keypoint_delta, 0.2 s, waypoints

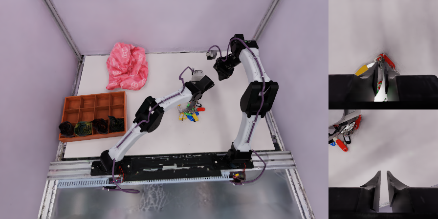R 305 799 619, -38 91 17, 43 1 90, 16. L 163 919 588, 5 72 69, 100 3 -9, 12. Camera 947, 0 89 47, 100 0 0

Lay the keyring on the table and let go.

R500500499498500498502499507 L499497500496498502505498502
